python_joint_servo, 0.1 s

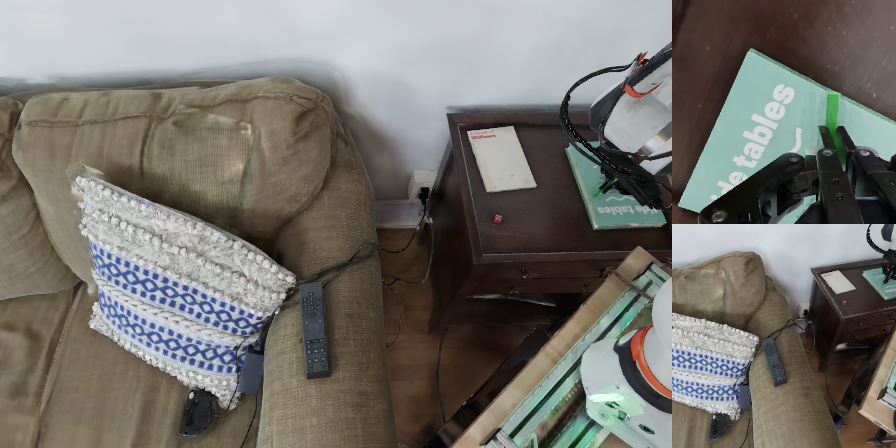R joints -47 28 -3 -143 42 175 8, 249 -375 63, 8 -4 -100, 98 -16 8, 7. Camera 209 473 965, 36 -31 -88, -65 -76 0
arm.servo_j([-0.820, 0.490, -0.047, -2.502, 0.737, 3.056, 0.138])
arm.gripper.move(0.007)

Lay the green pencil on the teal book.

arm.servo_j([-0.741, 0.500, -0.144, -2.480, 0.775, 3.003, 0.336])
arm.gripper.move(0.000)
